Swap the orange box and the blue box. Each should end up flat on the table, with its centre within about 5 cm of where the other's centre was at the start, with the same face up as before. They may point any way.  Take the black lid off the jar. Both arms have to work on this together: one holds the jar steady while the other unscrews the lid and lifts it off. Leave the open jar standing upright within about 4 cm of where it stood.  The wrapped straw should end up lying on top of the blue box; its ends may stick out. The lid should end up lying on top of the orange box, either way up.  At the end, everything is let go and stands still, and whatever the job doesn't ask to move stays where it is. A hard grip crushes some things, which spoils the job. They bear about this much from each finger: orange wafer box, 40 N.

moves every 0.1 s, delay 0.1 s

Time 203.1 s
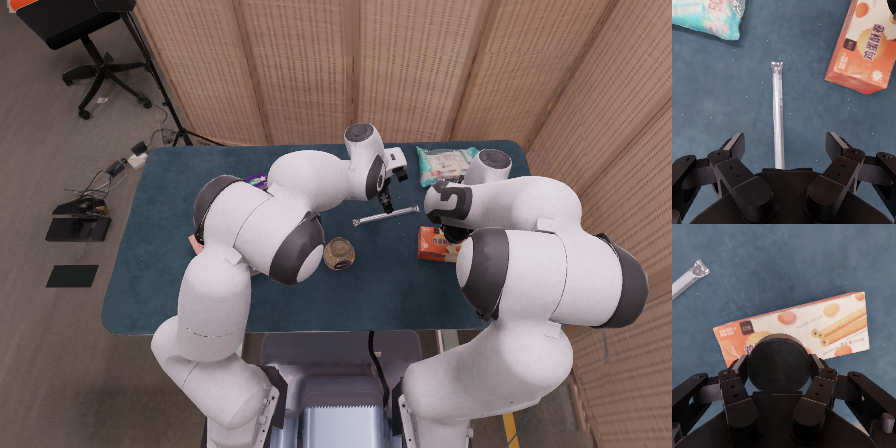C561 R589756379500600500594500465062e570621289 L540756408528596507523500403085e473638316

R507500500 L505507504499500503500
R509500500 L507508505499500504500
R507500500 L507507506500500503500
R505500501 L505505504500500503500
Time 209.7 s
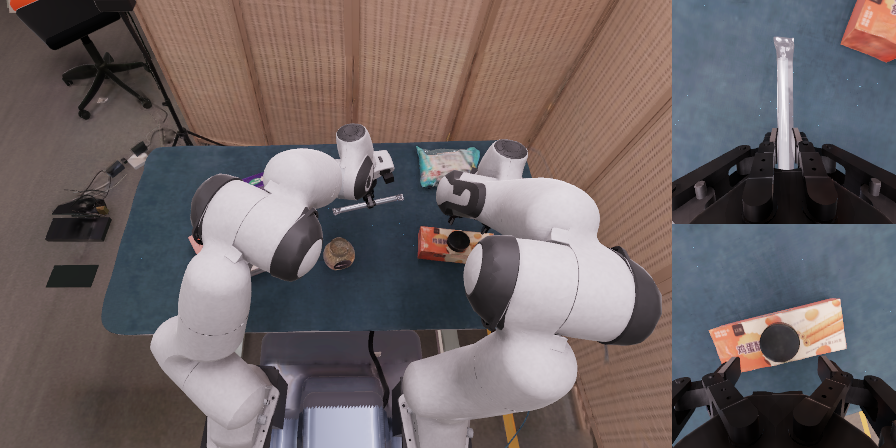C561 R595749379500600500594500465082e571620284 L526761409519598505525500403015e471637317

L465498493
L467499493
L467500493
L467499493
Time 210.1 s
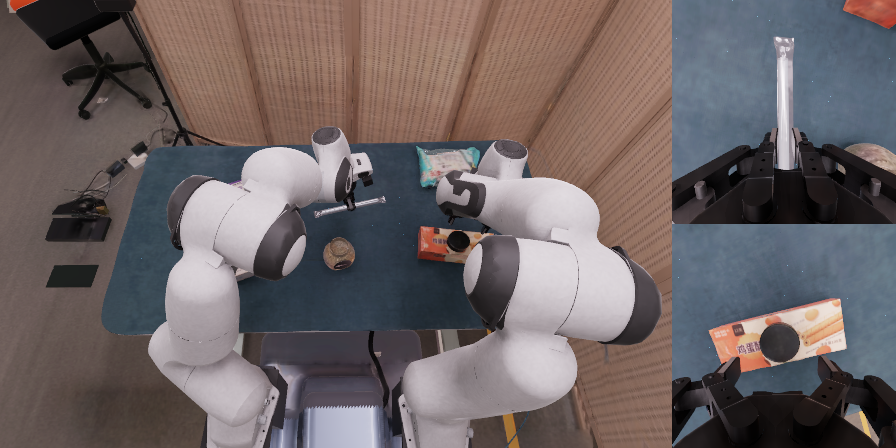C561 R595749379500600500594500465082e571620284 L511761406520598505525500403015e464633314

L466498493
L466498493
L466500494
L466500494
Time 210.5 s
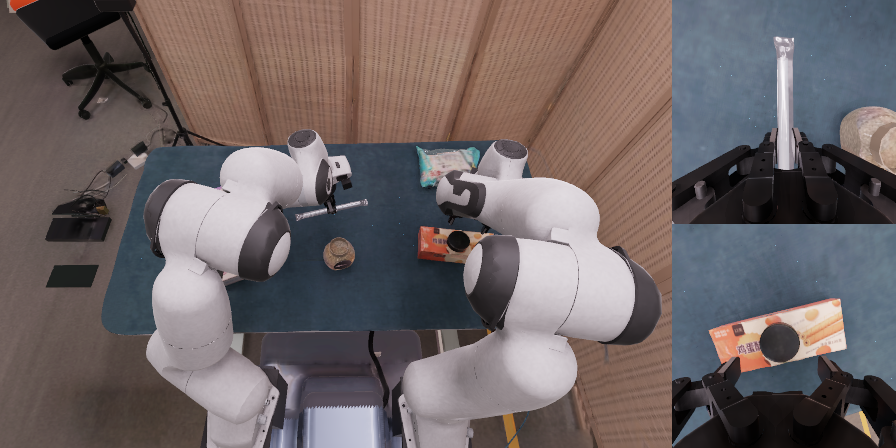C561 R595749379500600500594500465082e571620284 L497760404520598505525499403015e459629311

L467499494
L466498493
L467499493
L466499494
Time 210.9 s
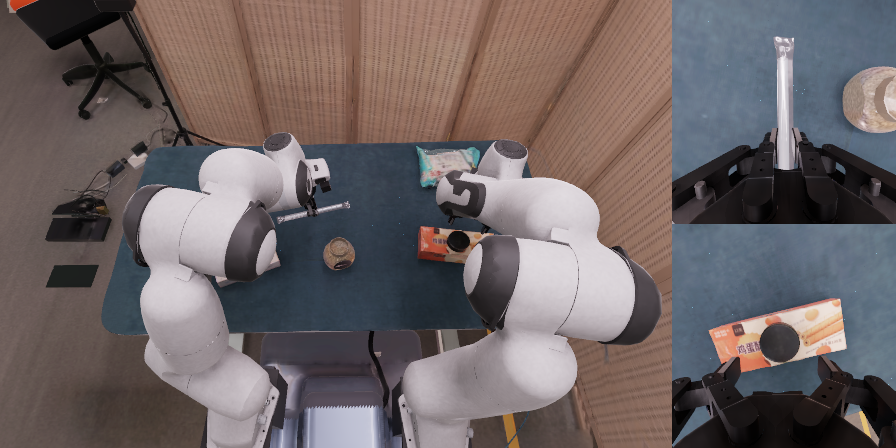C561 R595749379500600500594500465082e571620284 L483760401520598505525499403015e453627308

L467499494
L466499494
L467499493
L467499493
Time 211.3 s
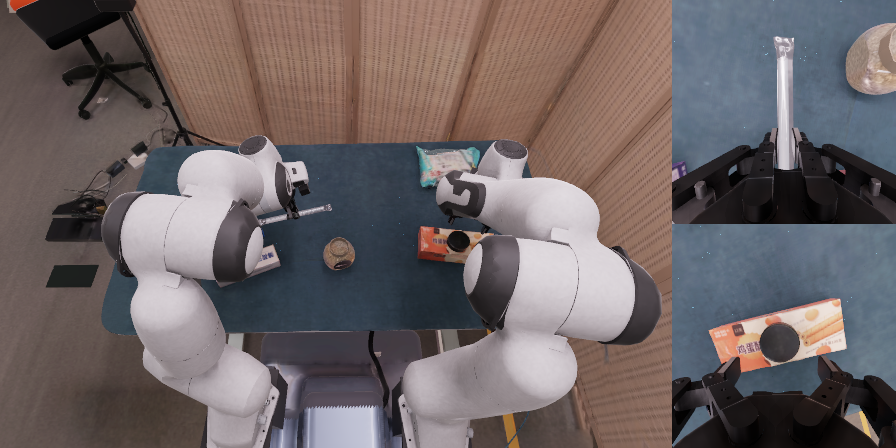C561 R595749379500600500594500465082e571620284 L469760399520598505525500403015e449625306

L467499493
L467499493
L467499493
L467499493
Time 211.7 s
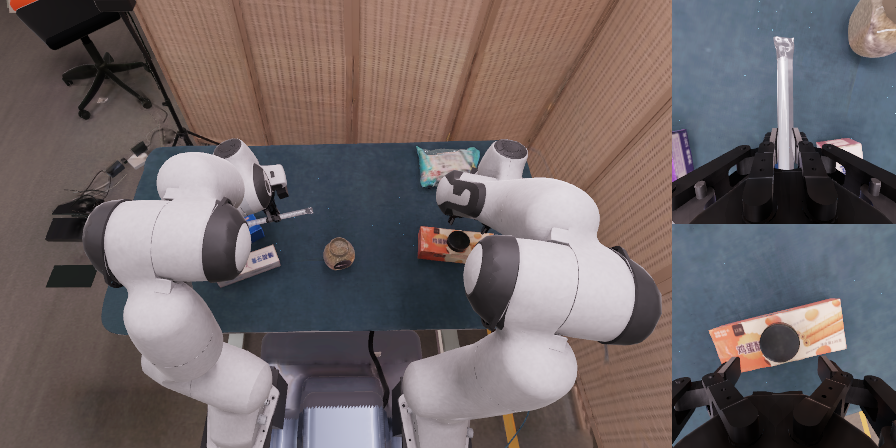C561 R595749379500600500594500465082e571620284 L454760396520598505525500403015e445624303

L467499493
L466499494
L467498494
L467499493
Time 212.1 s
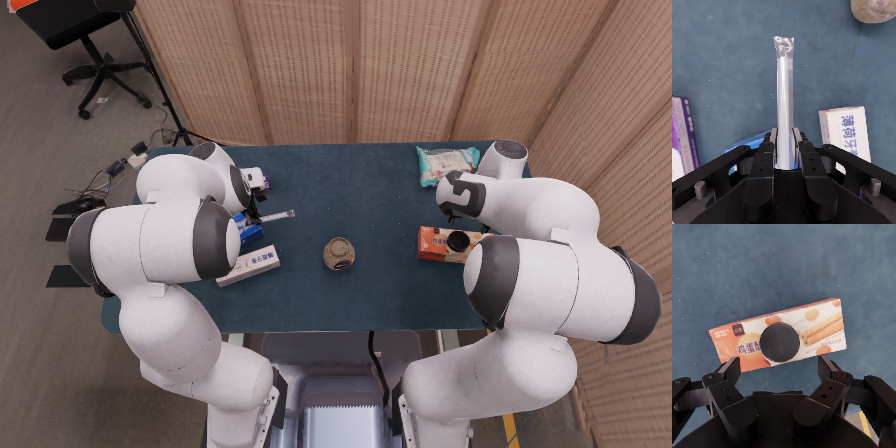C561 R595749379500600500594500465082e571620284 L440760393520598505525500403015e441623302

L467499493
L466499493
L467499494
L481499496
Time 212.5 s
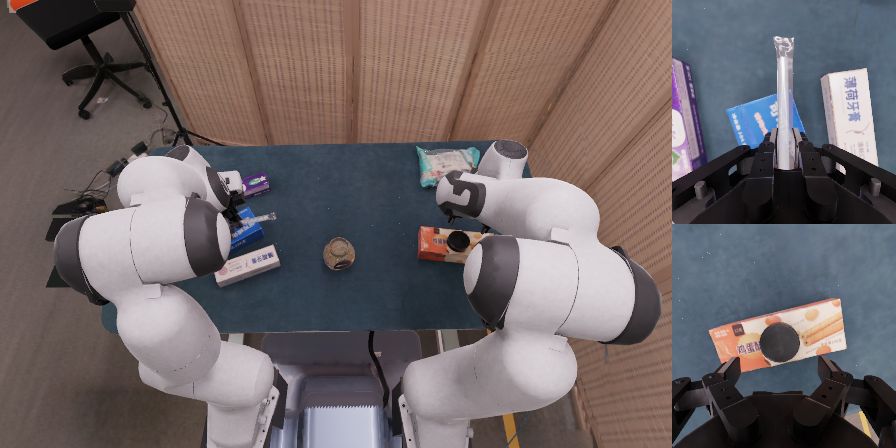C561 R595749379500600500594500465082e571620284 L426759391520598505525500403015e438623301

L485503497
L485506497
L479507497
L488504499
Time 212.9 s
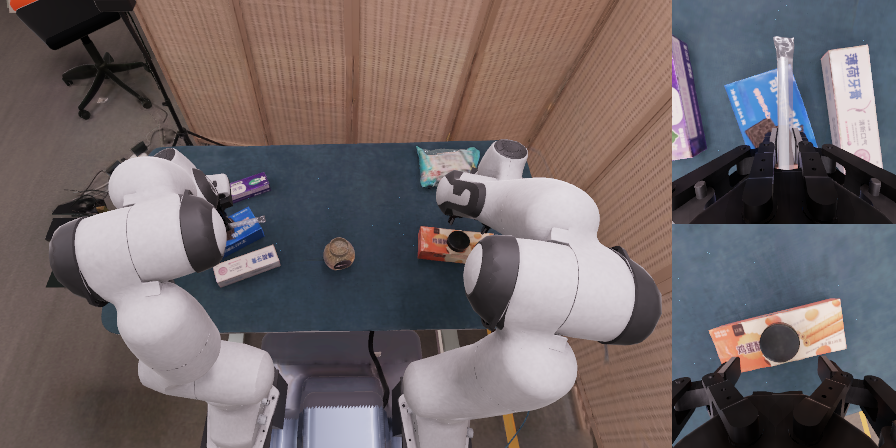C561 R595749379500600500594500465082e571620284 L418761389520598505525499403015e437623302

L498506501
L501510501
L497512500
L498510501
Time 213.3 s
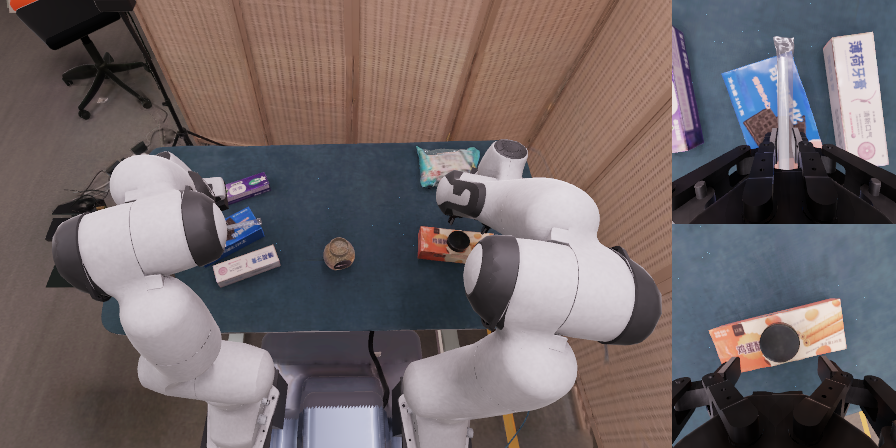C561 R595749379500600500594500465082e571620284 L416764388520598504525499403015e436624304

L499507501
L498507501
L498508501
L498507501
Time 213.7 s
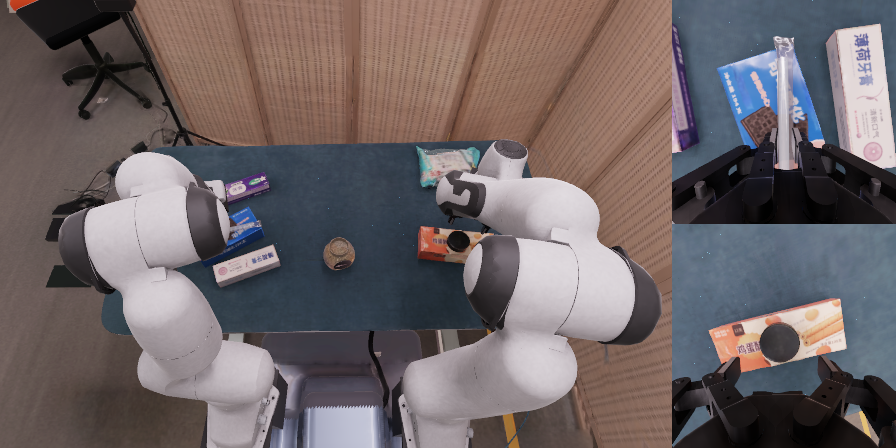C561 R595749379500600500594500465082e571620284 L415767388520598504525499403015e437625307

L500505501
hold
hold
hold
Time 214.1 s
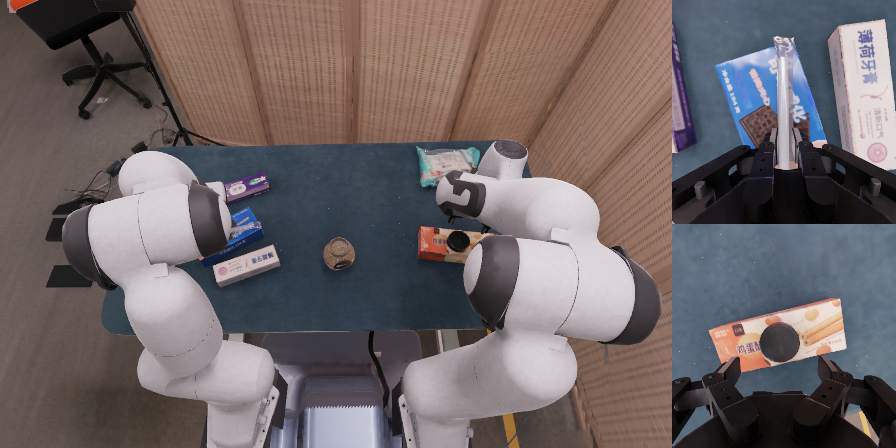C561 R595749379500600500594500465082e571620284 L415768388520598505525499403015e437626309

L499500500501500500530
L500500500500500500530
L500500499500500500530
L501500500500500500522
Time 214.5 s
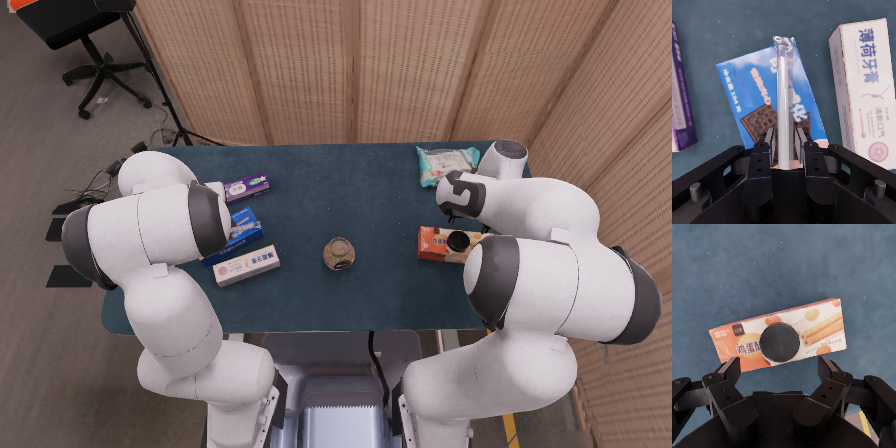C561 R595749379500600500594500465082e571620284 L415768388520598505525500403027e437626309

L500500500500499500514
L500500500500499500505
hold
hold
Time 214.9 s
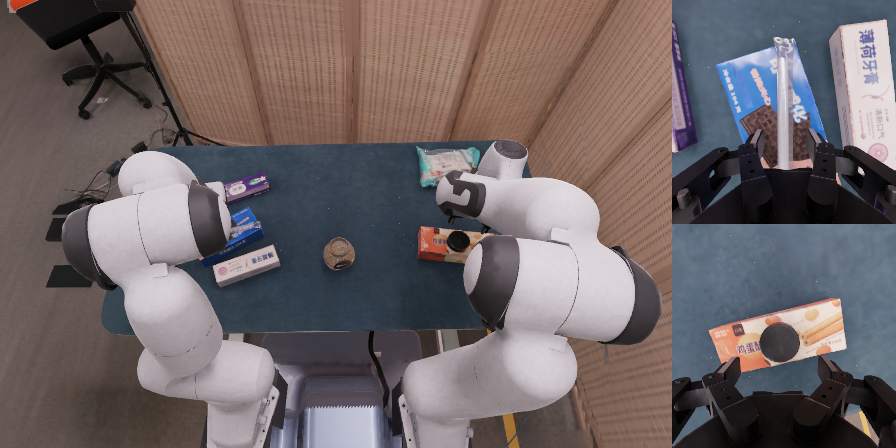C561 R595749379500600500594500465082e571620284 L415768388520598505526500403045e436625307

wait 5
L500477500
L500455500
L500439498
L499444496
L499473497
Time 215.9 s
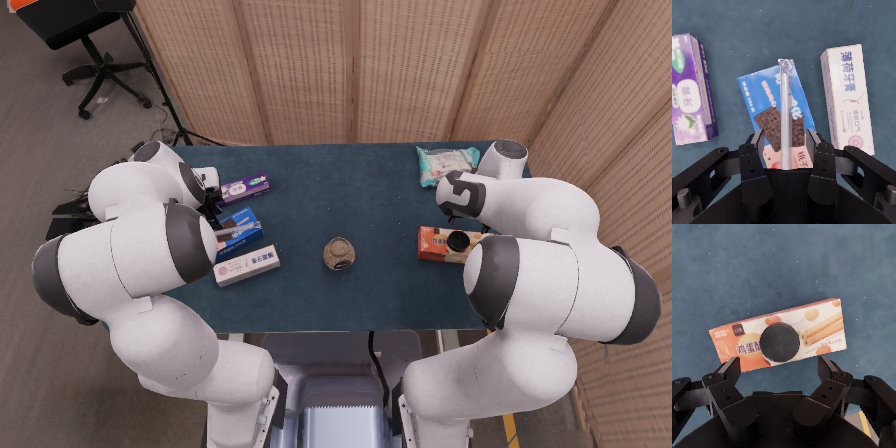C561 R595749379500600500594500465082e571620284 L415750389521598506526501403045e435621295

L499493500
L498506499
L499503501
hold
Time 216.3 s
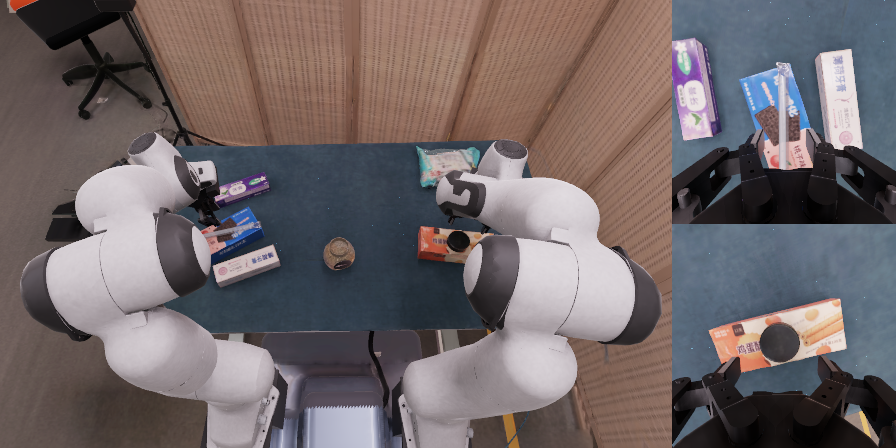C561 R595749379500600500594500465082e571620284 L415746388520598505526500403045e434620290

hold
hold
hold
hold
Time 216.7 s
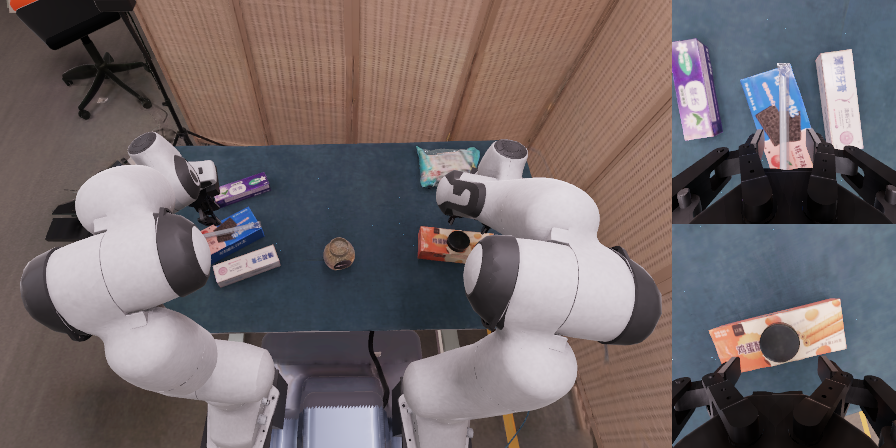C561 R595749379500600500594500465082e571620284 L415746388520598505526500403045e434620290

hold
hold
hold
hold
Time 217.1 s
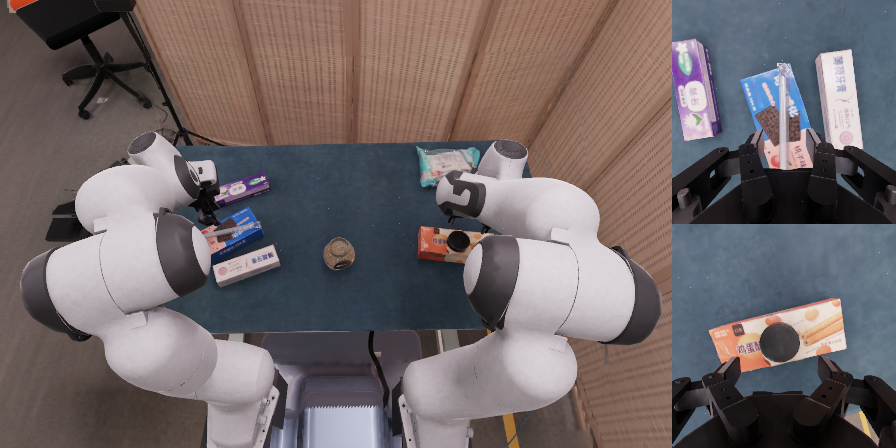C561 R595749379500600500594500465082e571620284 L415746388520598505526500403045e434620290

hold
hold
hold
hold
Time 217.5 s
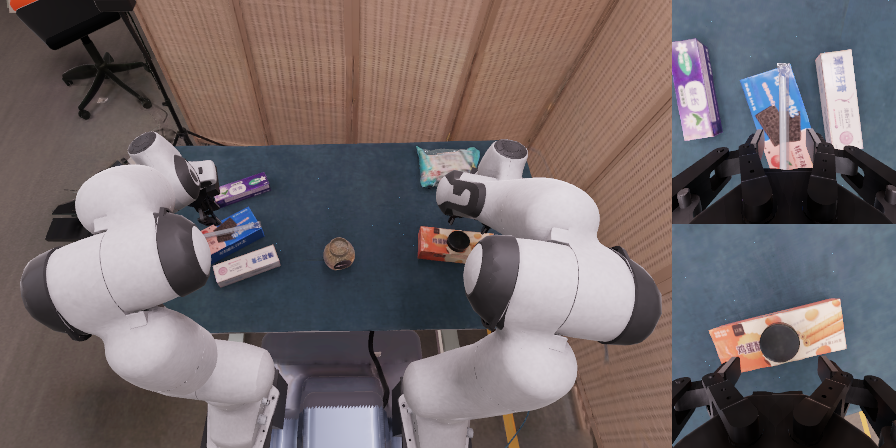C561 R595749379500600500594500465082e571620284 L415746388520598505526500403045e434620290

done
